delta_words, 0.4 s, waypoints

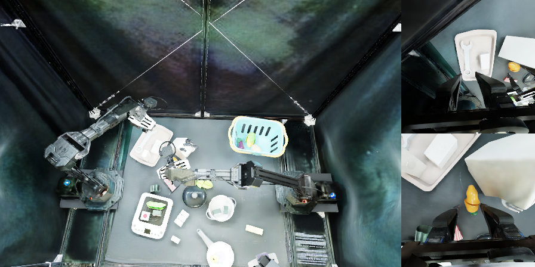R -113 1219 355, -4 91 42, 95 -10 31, 50. L -270 1121 518, 0 100 0, 87 0 -50, 32. Camera 1248, 1 91 41, 100 -1 0

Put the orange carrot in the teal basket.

R right 7 down 16 away 7 cw 1 tipright 2 close 7 L right 0 tipaway 0 close 1
